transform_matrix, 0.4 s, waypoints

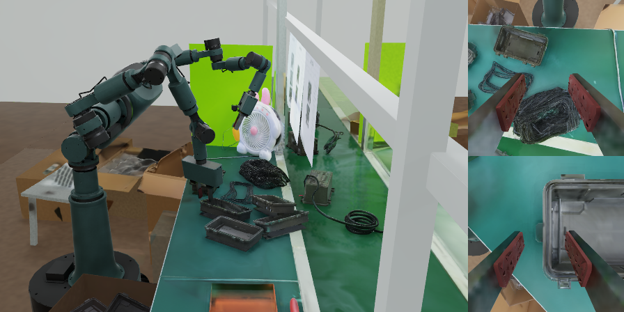R 346 -230 64, 6 15 -99, 88 -48 -2, 38. L 424 134 227, -41 -19 -89, -20 97 -11, 38. Camera 618 -1838 814, -10 93 -34, 99 10 0
right matrix: 0.476 0.877 0.058 0.346 0.865 -0.479 0.147 -0.230 0.157 -0.019 -0.987 0.064; gripper: 0.038
left matrix: -0.888 -0.203 -0.413 0.424 -0.135 0.973 -0.187 0.134 0.440 -0.110 -0.891 0.227; gripper: 0.038

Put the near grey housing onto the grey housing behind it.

right matrix: 0.477 0.877 0.055 0.347 0.866 -0.480 0.138 -0.227 0.147 -0.018 -0.989 0.045; gripper: 0.023
left matrix: -0.889 -0.197 -0.413 0.422 -0.131 0.975 -0.182 0.132 0.439 -0.108 -0.892 0.225; gripper: 0.037
